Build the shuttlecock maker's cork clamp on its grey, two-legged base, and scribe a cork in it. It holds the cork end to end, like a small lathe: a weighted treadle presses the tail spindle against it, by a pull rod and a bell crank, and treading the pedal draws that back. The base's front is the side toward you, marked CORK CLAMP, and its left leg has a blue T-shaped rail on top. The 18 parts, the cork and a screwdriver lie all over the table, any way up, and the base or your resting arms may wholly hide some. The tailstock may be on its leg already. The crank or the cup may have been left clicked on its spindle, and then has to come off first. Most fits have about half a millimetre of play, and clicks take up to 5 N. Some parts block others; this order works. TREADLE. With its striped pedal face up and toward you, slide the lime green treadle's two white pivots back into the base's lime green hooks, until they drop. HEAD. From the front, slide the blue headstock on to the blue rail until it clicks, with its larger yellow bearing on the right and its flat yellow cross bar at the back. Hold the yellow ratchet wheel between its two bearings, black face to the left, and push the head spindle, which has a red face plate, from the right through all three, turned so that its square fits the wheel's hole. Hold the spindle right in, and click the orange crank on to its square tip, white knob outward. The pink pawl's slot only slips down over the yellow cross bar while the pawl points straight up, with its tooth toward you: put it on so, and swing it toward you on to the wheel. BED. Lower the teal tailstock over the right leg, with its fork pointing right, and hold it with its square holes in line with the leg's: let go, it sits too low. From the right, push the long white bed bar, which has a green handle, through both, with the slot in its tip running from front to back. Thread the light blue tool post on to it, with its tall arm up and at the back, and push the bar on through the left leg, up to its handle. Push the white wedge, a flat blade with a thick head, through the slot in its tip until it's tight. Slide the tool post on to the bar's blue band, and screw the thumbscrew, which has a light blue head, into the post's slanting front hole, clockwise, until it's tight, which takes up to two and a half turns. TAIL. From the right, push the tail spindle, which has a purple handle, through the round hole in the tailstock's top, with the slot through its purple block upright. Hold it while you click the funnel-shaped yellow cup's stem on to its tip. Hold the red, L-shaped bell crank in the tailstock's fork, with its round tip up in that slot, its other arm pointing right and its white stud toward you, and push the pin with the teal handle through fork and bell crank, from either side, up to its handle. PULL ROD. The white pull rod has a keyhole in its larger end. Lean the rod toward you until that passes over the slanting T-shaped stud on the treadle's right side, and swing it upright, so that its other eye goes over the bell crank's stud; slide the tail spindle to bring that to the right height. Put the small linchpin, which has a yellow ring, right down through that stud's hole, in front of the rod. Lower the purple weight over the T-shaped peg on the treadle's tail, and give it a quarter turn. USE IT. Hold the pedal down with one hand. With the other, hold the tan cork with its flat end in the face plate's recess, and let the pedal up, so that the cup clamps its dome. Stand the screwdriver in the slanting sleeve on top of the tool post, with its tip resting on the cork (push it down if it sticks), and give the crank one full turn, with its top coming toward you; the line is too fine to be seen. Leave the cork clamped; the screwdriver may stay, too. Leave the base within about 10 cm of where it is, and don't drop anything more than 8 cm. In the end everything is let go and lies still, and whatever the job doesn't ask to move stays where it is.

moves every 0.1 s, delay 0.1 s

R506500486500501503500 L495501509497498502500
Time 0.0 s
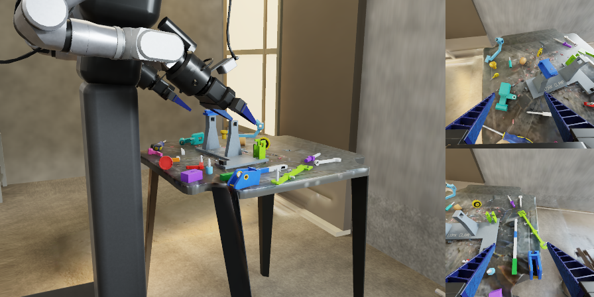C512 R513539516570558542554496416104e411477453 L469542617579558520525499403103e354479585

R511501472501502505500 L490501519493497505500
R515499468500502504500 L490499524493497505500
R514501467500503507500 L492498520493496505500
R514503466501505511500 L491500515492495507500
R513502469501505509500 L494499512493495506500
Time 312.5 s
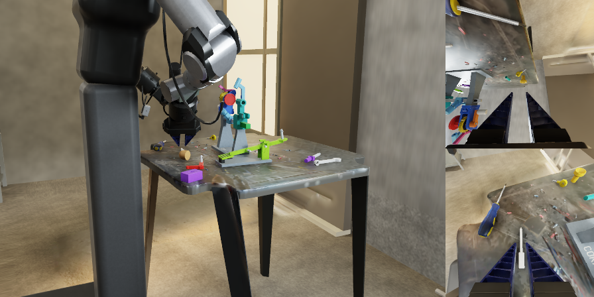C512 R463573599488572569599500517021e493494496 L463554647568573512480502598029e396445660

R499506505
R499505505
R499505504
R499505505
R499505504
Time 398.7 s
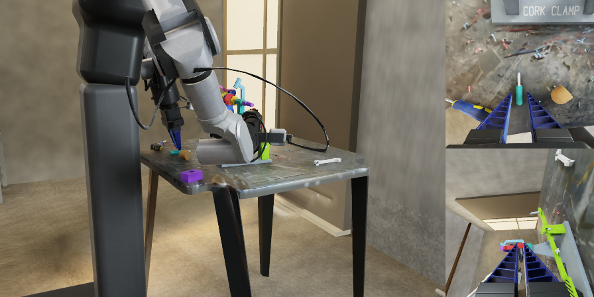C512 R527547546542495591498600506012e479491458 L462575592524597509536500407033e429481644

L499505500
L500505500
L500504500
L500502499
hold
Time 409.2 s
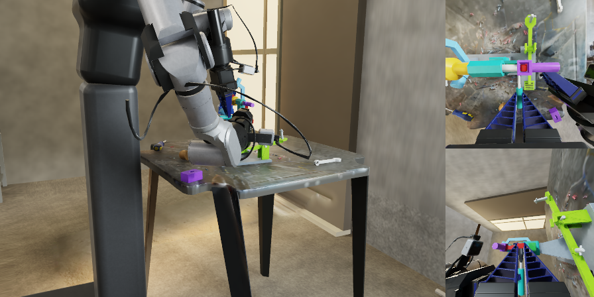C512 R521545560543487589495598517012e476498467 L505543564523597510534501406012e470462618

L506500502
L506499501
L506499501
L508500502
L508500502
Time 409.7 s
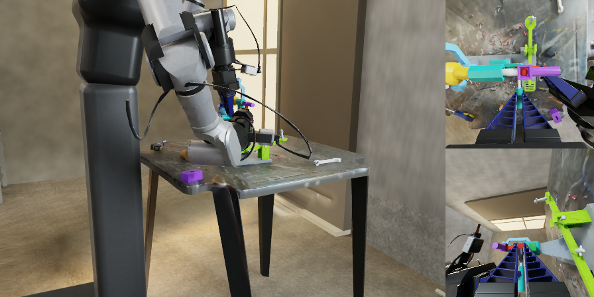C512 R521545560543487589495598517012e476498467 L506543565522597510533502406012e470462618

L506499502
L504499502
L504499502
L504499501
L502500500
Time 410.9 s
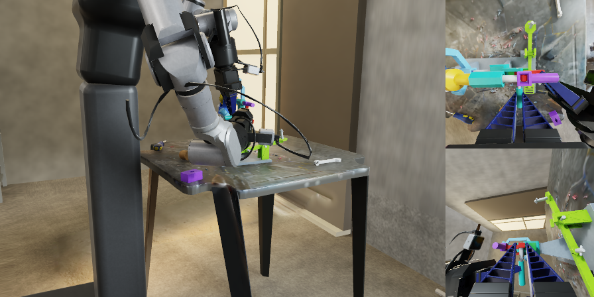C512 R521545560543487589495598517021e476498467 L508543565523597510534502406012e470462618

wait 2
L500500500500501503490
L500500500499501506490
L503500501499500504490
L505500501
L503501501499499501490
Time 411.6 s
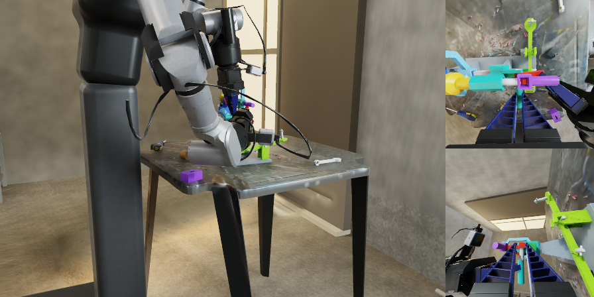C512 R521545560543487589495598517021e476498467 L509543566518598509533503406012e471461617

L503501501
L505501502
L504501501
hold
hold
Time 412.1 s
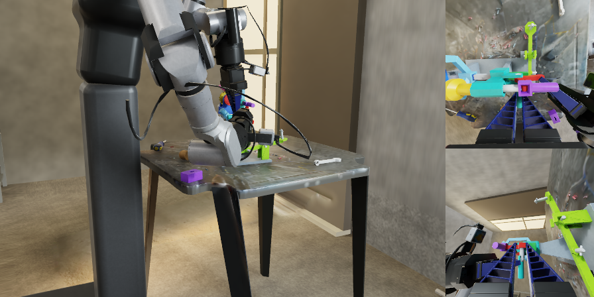C512 R521545560543487589495598517021e476498467 L511543566517598509533502406012e471461617

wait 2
L501501500501499500490
L503501501502498499490
L505501502
L505500502
L503500501
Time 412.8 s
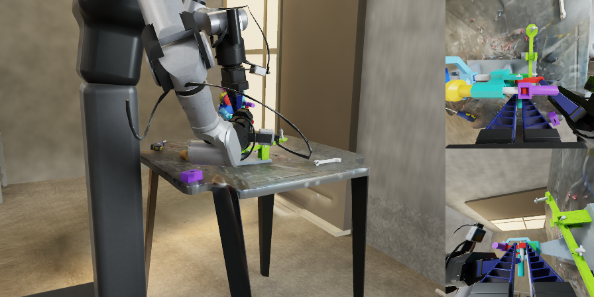C512 R521545560543487589495598517021e476498467 L512543567518598510535504406012e472461616

hold
hold
hold
L500501500499500501514
L500500500499500500509
L500500500500500500506
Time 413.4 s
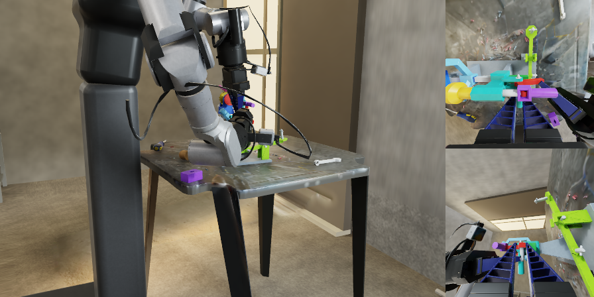C512 R521545560543487589495598517021e476498467 L512543567517598510535504406014e472461615

hold
hold
hold
R495502490 L498489500
R491504480 L496478499
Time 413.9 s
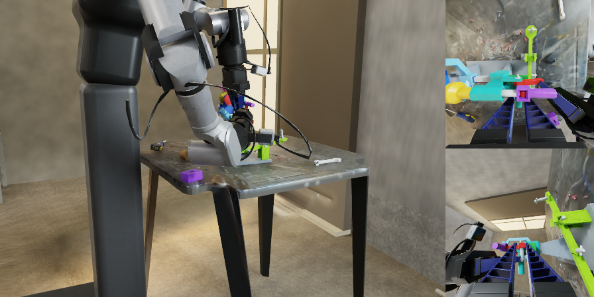C512 R521545560543487589495598517021e476498467 L512543566517598510535503406021e472461615

R490506476498500500500 L497468496
R491505478497500499500 L497464497500502500500
R493502486 L499474498
R497502490495502497500 L499475501500503500500
R501502491491503495500 L497469505500504501500
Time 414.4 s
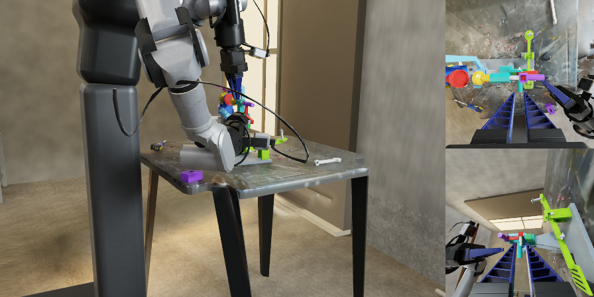C512 R517547550543489589497599514021e474496461 L510528566516598510533504406021e473453617

R502502489490504495500 L500462505500505500500
R501500494495503497500 L500477503500503500500e502475505
R504501496495502497500 L498479508500505500500e499473510
R509503497491502495500 L495474517501507501500
R510502495489503494500 L496468518501508501500
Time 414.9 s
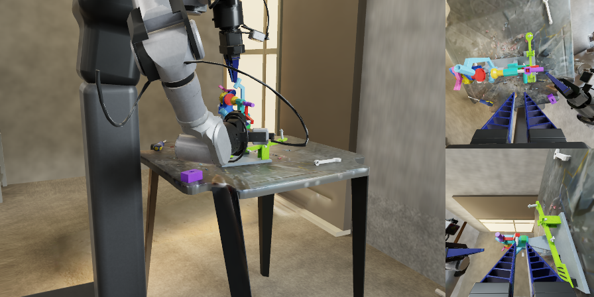C512 R518549547547499588505600499021e472492454 L508514570515598509525505403021e473442622

R506500497494502497500 L498480510500505501500
R507500498494502497505 L497486515500506501500e492481514
R511503499491502495505 L492485525500509502500e486478521
R512502498490502495500 L494481531501509501500
R508501499494502497500 L495489517500506501500
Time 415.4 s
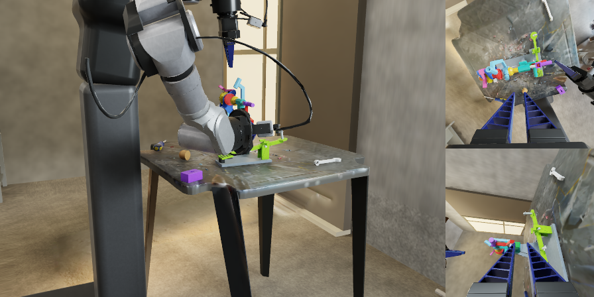C512 R523550545551509586513598482025e471489449 L506504581513599508511506401021e468433631

R508500499494501497500 L495495519500506501505
R511503500490501496500 L492498528500510502505
R515502499489502495500 L491498535500510503500e478490524
R509500500494501497500 L494498520500506502500e486489513
R509501500494501497500 L496502521501505501500
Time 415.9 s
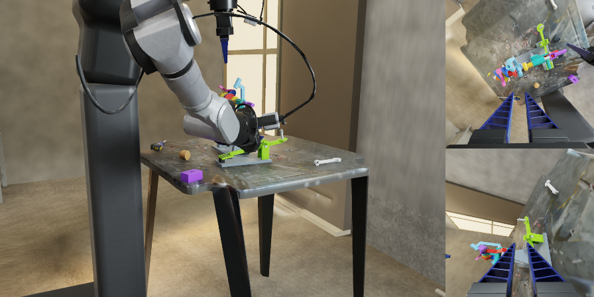C512 R528551545554519582519593467025e470487447 L503502594511599506496507400025e459430641

R513503500490500495500 L493506528500509502500
R515501501490501495500 L491509536500509502500
R510500501494501497500 L494506521500506501500
R509501502494500497500 L495509519500506501500
R513504501490500496500 L494513526499508502500
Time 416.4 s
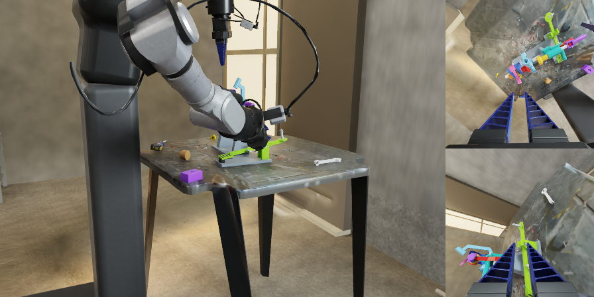C512 R533553545556526579524586455025e469487446 L500504606509599506484507402025e452429648

R516502502489500496500 L492516533500508503500
R510500501494500497500 L495510520500505501500
R511500502494500497500 L495512519500504501500
R514504502490500496500 L495517524500507501500
R518502503489499495500 L493522530500508502500
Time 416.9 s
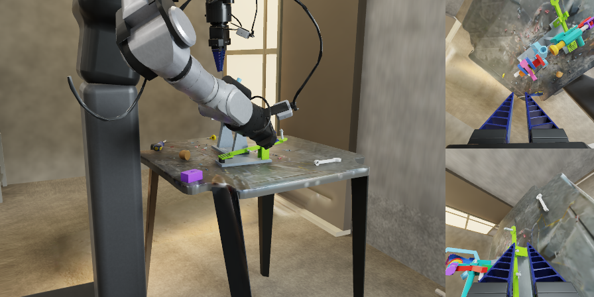C512 R540555545557536573529575440025e468489449 L497511619507600504469506405025e443432653

R511501501494500497500 L495514519500505502500
R512500502494500497500 L495515518500503501500
R514504503490499497500 L496521522499507501500
R518502504489498496500 L493526527500507502500
R512499503493499497500 L496517517500503501500
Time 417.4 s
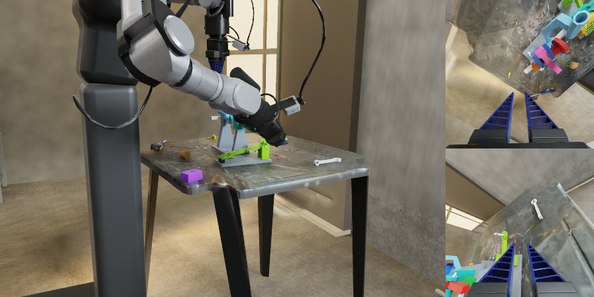C512 R547558546559545567534561429025e467493454 L495520631505600502457504410025e438435656

R512500503493499498500 L496518515500503501500
R514503504490498497500 L496524518499506501500
R519502505489498496500 L493530523500506502500e493518502
R512503502493499498500 L496519515500503501500e496514501
R512503502493498498500 L497521510499503501500
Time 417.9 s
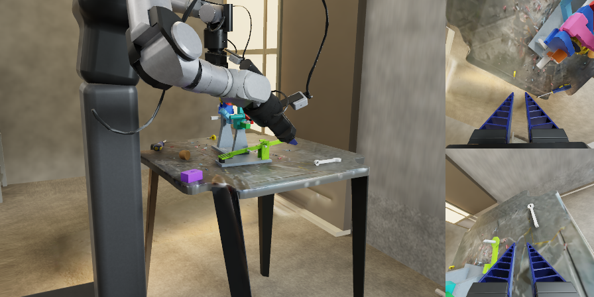C512 R553559548559553561539548421025e471495459 L492531640503600502448503414025e435440658

R515506502490497497500 L499527513499506501500
R518504506489497497500 L495534517500506502500
R511503504493498498500 L497521511
R511503504493498498500 L497522508500502501500
R514507503489497498500 L499529509500504500500
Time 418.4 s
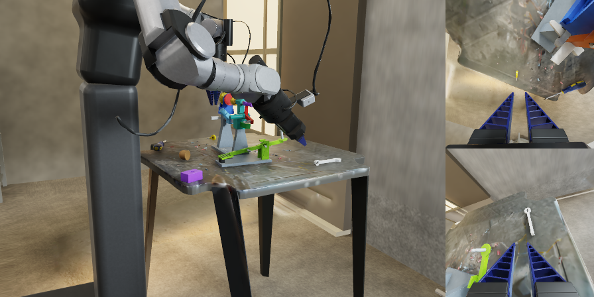C512 R560560549559559556543535417025e477496464 L491543646501600501442502418025e434446657

R517505506488496498500 L495536511500504501500
R511504504493498499500 L497523507
R510505504493498499500 L498523504500502501500
R511508503491497499500 L500527503500503501500
R513504505492496498500 L497528503500503501500
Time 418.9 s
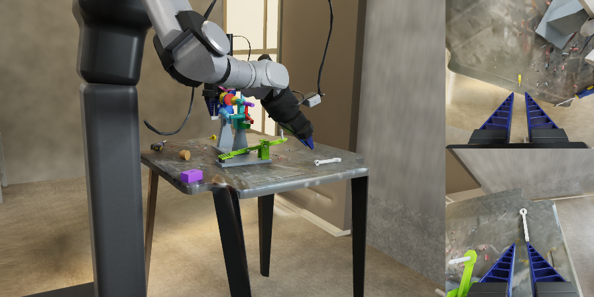C512 R566564551558567547548519414025e486495471 L491557649501600500436501423025e436453655

R510505503493497499500 L499521504e501517494
R507504502494498499500 L499516503500501501500e500515495
R507505503494498499500 L499508500
R508506503494498500500
R508505503495498500500
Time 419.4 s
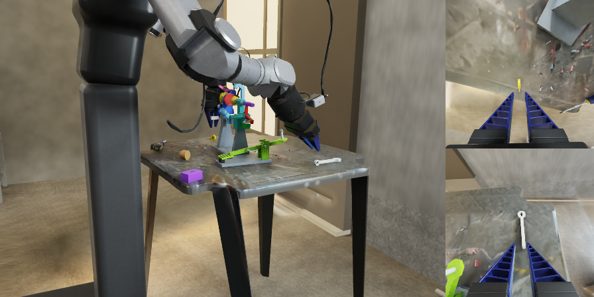C512 R571566552557571542552508415025e491493477 L490565650500600500434500425025e437460653

R506504502495498499500
R504505502496499500500
R504504502497499500500
R504503501496499500500
R504503502496498500500
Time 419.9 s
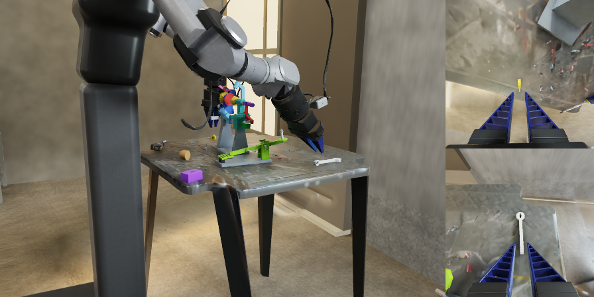C512 R574568553556574538554502416025e495491481 L490565650500600500434500425025e437460653

R504502503497498499500
R502502501
hold
hold
hold
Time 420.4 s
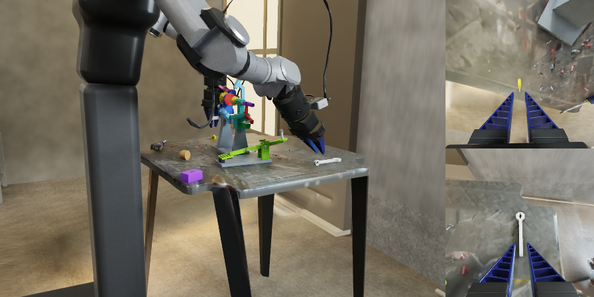C512 R575569554556574536555498417025e496491484 L490565650500600500434500425025e437460653

R504505503501500500500 L500507500499501499500
R508510505 L500514500
R509512505 L499517499
R509510504 L500515500
R507508503 L499511501500501499500
R505507502 L499509500
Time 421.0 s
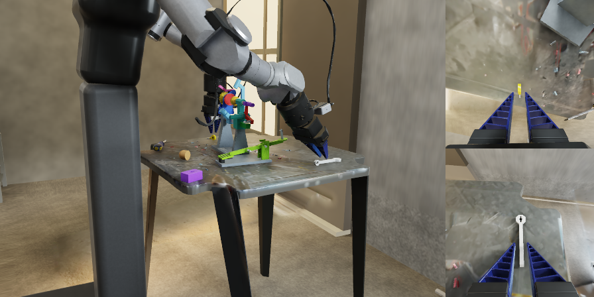C512 R578574556556574537555499417025e498490490 L491572650501600499433500425025e438464651

R504506502 L499508500
R503504502 L500507499
R503504502 L500506500
R502503502 L500504500
R502503501 L499504500
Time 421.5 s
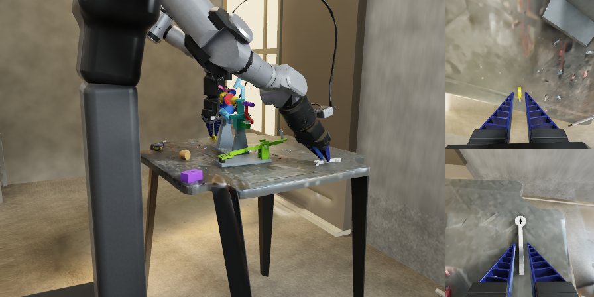C512 R580576557556574537555499417025e499489495 L491575650502600499433501426025e438466650

R503503502 L500505499
R502503502 L500505499
R502501500 L500503500
hold
R500500500500500501475 L499501500500500500475
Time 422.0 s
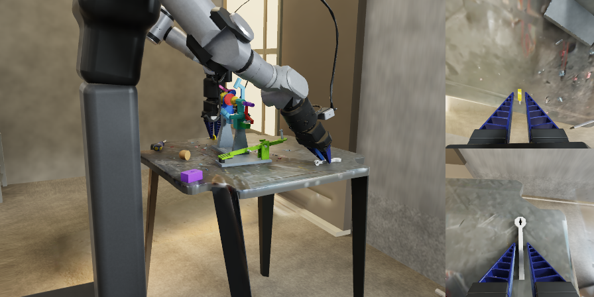C512 R581578558556574537555499417025e500488497 L491576650502600499433501426025e439467649

R500500500500500501475 L500500499500500500475
R501500499500500500488 L500500499500500500488
R500500499500500500494 L500500499500500500495
R500500499500500500494 L500500500500500500495
R499500500500500500494 L500500500499500500495
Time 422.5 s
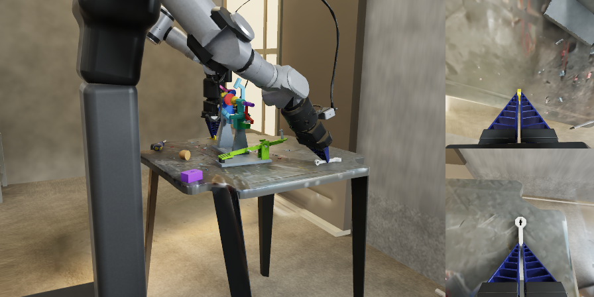C512 R581577558556574537555500417008e500488497 L491577651502600500433501425007e439467649

hold
hold
hold
hold
R500489500 L500489500
R500477500 L500477500
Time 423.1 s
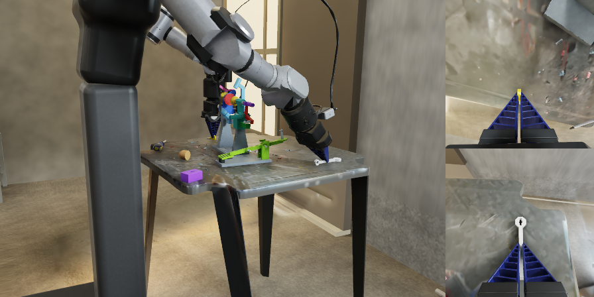C512 R581577558556574537555500417008e500488497 L491577650502600499433500425007e439467649

R506463505504501501494 L498471510500500498495
R510457508507503502494 L494472518499500496495
R510454506512505503494 L485470525497499491495
R505455506516507505494 L480467524494498486495
R496465499517508506494e492504474 L482466508493498485495
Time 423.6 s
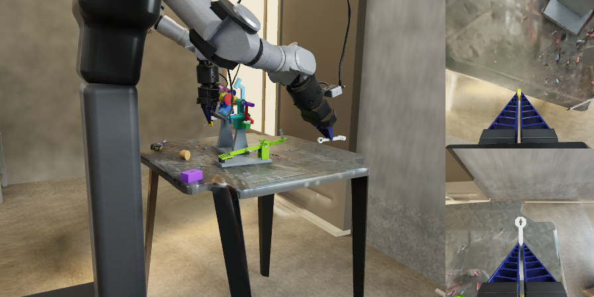C512 R584558559555572542550513414008e502485486 L486561659512599495435504424007e426455658

R488472498517507506494e485509474 L488466488493497484495
R485482495515506506494 L495471473493498485495
R486485495512505506494 L497477470494499488495
R487488495511504505494 L500480470494500489495
R486490495510504505494 L501482470495499490495
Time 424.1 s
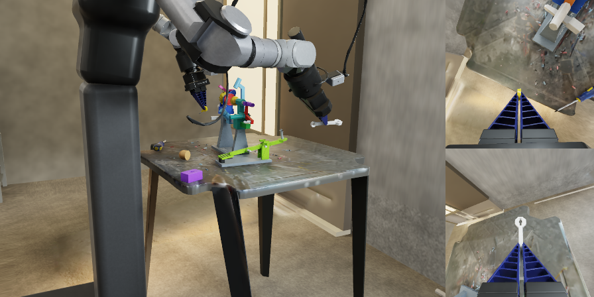C512 R578547557553565555537541416008e497488473 L482546652537592485441511420007e406441662

R484493494510504505494 L502484468495499490495
R483493495511504505494 L503484464495500490495e486494498
R490496496507503504494 L501490478497500494495e490498499
R489496496507503504494 L503490476496500494495
R485495495509503505494 L505488472496499493495
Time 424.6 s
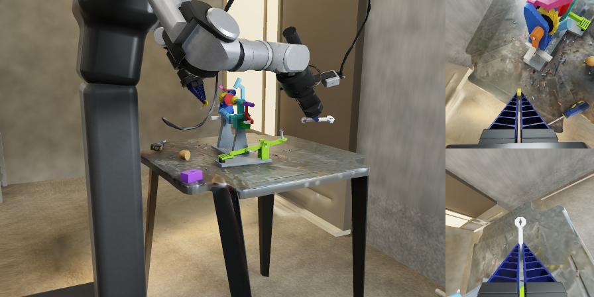C512 R570544555551560562527557422008e490490466 L484539638552583479445514418007e399437661

R481498492510503506494 L505487464496500492495
R489497495506502503494 L504491476497500494495
R488498495506502504494 L504492475496500495495
R483497495509503506494 L507490471497499493495
R479500492510504506494 L508489464496500492495
